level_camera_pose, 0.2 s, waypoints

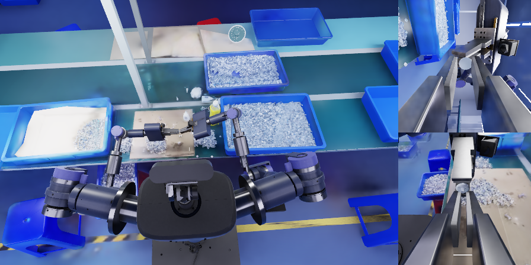R -106 1093 609, -86 50 -5, -6 0 100, 5. L -139 1093 606, 100 0 5, 0 -100 -1, 15. Camera 1286, -1 88 48, 100 1 0
R474773402414550495494500600005 L465773401600500505500400499015

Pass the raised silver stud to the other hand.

R474773402414550495494500600020 L465773401600500505500400499010
